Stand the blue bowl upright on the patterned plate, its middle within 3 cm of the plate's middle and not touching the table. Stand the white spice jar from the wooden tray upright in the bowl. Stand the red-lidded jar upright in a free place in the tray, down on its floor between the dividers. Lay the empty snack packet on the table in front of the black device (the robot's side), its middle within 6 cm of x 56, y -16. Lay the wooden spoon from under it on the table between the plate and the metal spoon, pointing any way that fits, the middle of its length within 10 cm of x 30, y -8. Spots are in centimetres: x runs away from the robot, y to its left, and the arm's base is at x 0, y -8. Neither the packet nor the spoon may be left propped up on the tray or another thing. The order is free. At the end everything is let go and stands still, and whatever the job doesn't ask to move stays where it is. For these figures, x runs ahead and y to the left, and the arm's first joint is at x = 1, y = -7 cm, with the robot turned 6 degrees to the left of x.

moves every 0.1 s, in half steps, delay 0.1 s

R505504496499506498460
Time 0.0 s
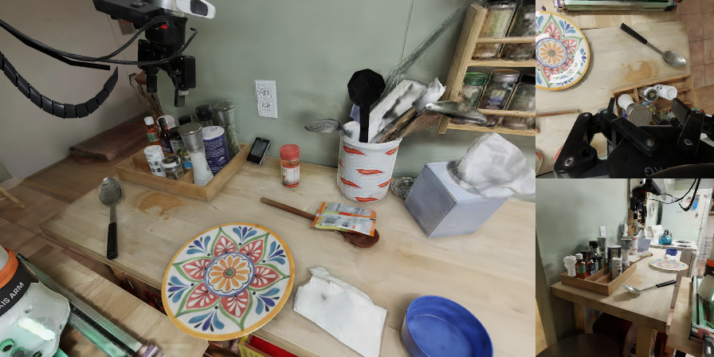C535 R441546390471595494421480558088e382453308

R511508490500510496460
R533518476498520492460
R553526462499528487460
R569532450498534486466
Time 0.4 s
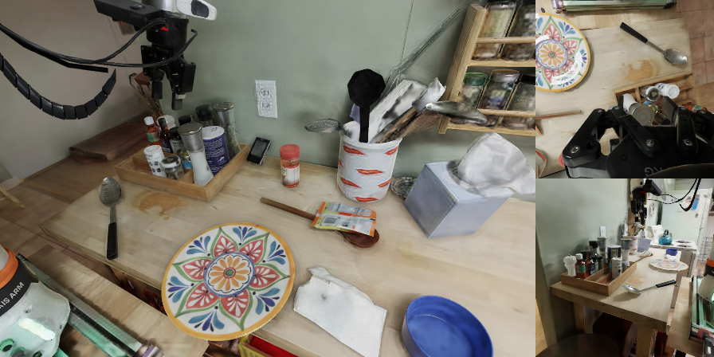C535 R444547388472596495425482563054e382453308

R575534443497538484476
R577532442496538482487
R575532443496540482500
R574532446496540482500
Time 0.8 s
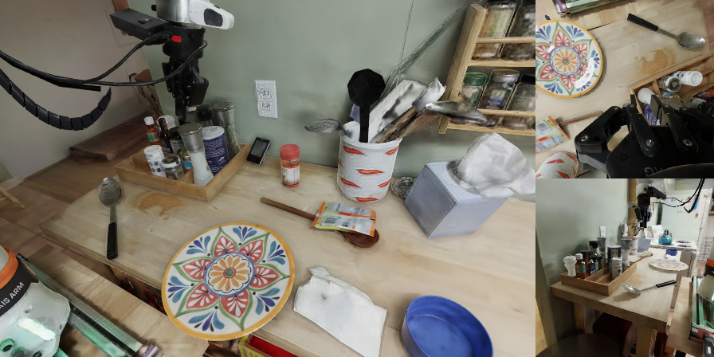C535 R454552381477597498435486575030e382454307

R572532446496538482500
R574534446496538482500
R574534446494536483500
R576536445494536483500
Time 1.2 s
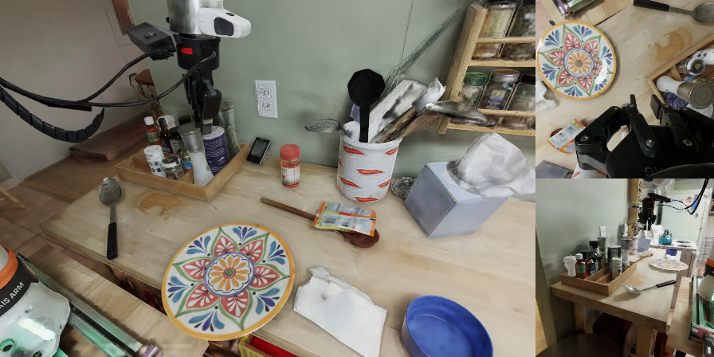C535 R464556374484599500449492586030e383454307

R578536444495534485500
R578536446493534486500
R578536446493532486500
R578538446494530487500
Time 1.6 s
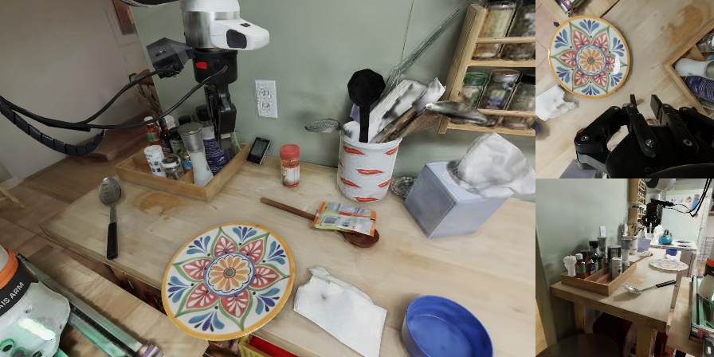C535 R476562365491600500466497594030e385454308

R578538446492526488500
R580538445492524488500
R582536444493522490500
R586534447493520490500
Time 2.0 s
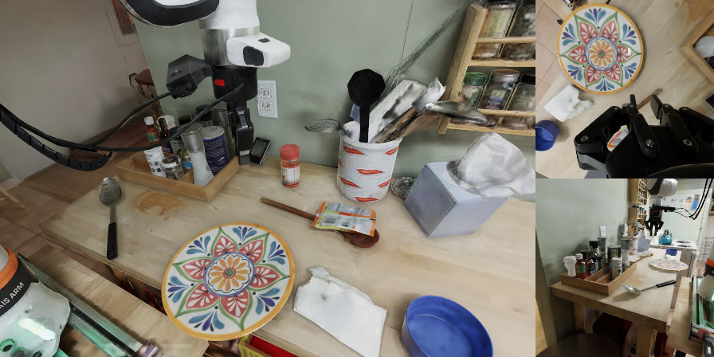C535 R485567359495600499476499597030e389454311

R587532446491520491500
R588532448492518493500
R588532448492516493500
R590532447493512494500
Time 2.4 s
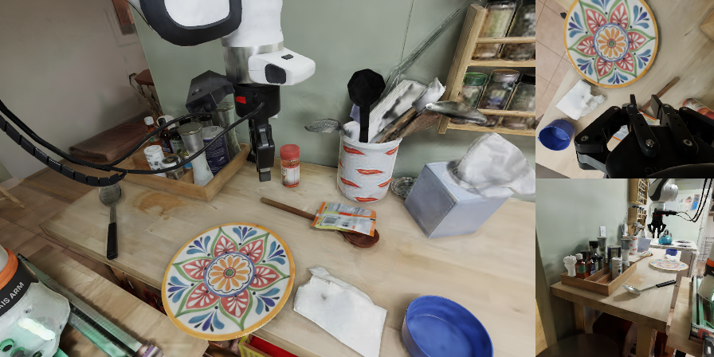C535 R495572351498600498485502599030e395455315

R590534447493510494500
R591534449496506495500
R589534450
R590534451
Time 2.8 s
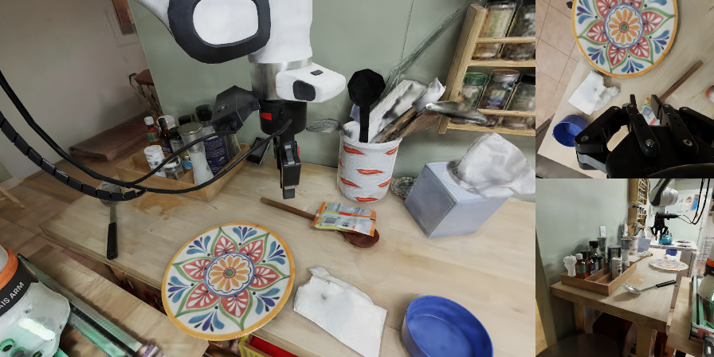C535 R506577343500600494491506599030e402457319

R590534451
R592536451
R592536451
R592536451
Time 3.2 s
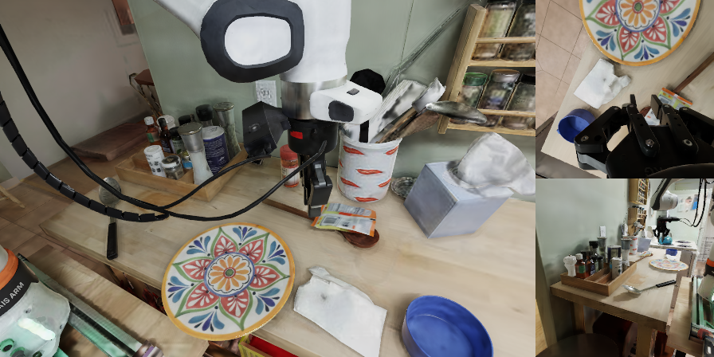C535 R516581335500600494492506599030e411461323

R592536451
R593536452
R593536452
R592536451
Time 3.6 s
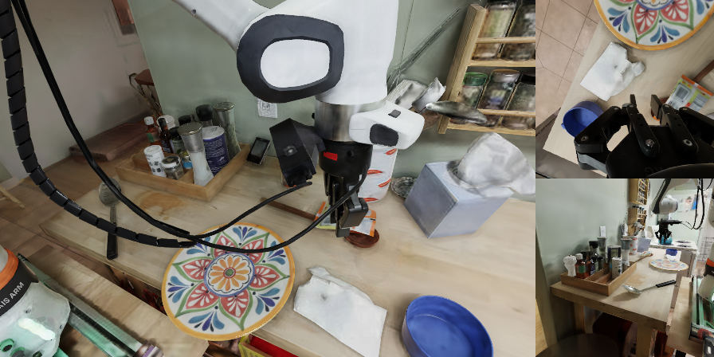C535 R527586327500600494492506599030e420467326

R592536451
R590536451
R589536454
R586534458
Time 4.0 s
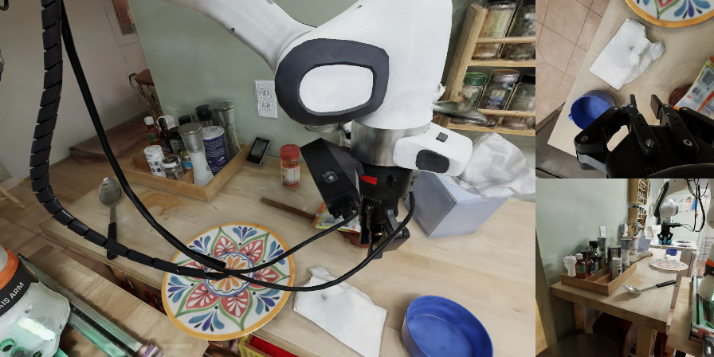C535 R539592318502600493492507599030e430474327

R579530461504496503500
R564524472504496505500
R556520478504496505500
R548516484504496505500
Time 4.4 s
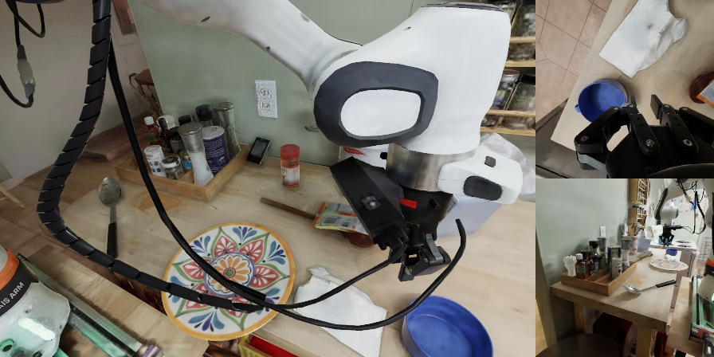C535 R548596311502600493492507599030e438481327

R542512487504496503500
R537510489505496502500
R530508493505496502500
R522506496506496504500
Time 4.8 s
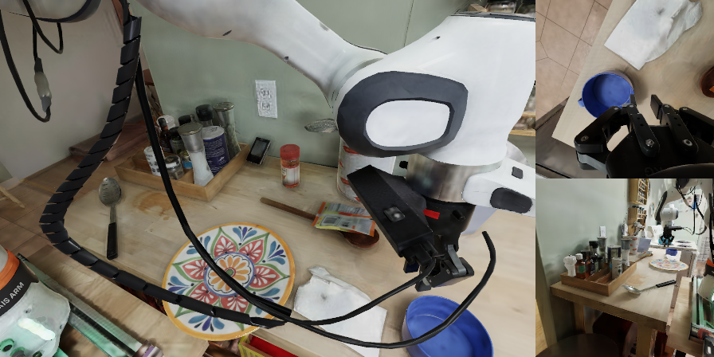C535 R552597309502600492492508599030e441485326

R521504497506496504500
R521504497505496502500
R522506496505496502500
R520506495505496502500
